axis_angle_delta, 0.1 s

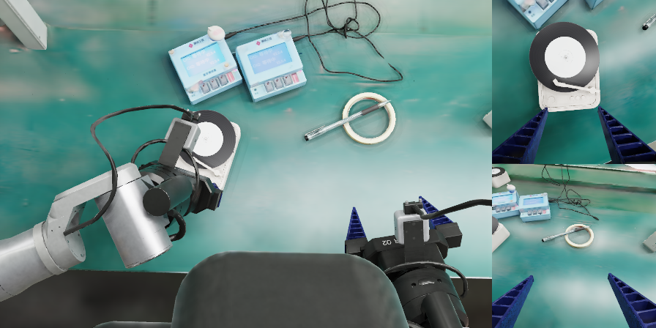R 246 -218 141, 80 13 -58, 17 -98 2, 103. L 297 93 75, 34 -22 -91, -32 -94 11, 70. Camera 131 3 1152, 18 0 -98, 1 -100 0

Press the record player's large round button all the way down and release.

left position: 0.8 1.1 0.4; rotation: -0.44 0.89 -0.15 6.8; gripper: 2.8
